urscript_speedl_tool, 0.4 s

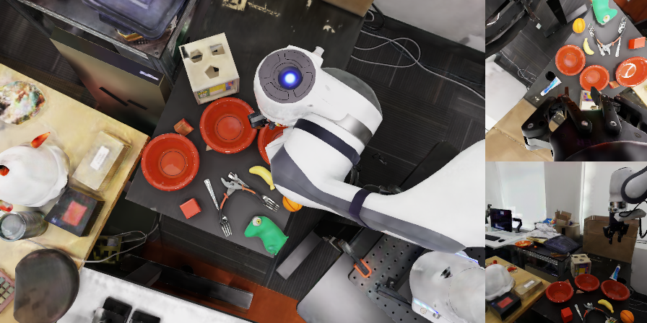R 91 767 179, 11 99 7, -94 13 -32, 50. Camera 1144, 1 99 11, 100 -1 0

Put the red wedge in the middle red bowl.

speedl(in_tool([-0.074, 0.210, 0.168, -0.30, 0.02, 0.99]), a=5)
rq_move(110)
